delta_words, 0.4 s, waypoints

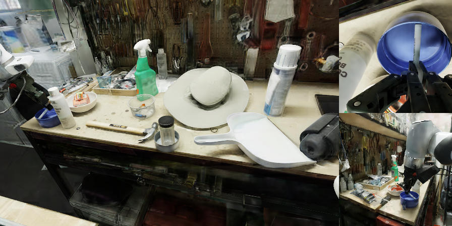R -527 387 664, 28 95 16, -81 14 57, 8. Camera 453, -4 56 83, 100 6 0

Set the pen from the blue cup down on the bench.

R right 2 up 46 near 3 tipaway 1 tipright 2 close 8
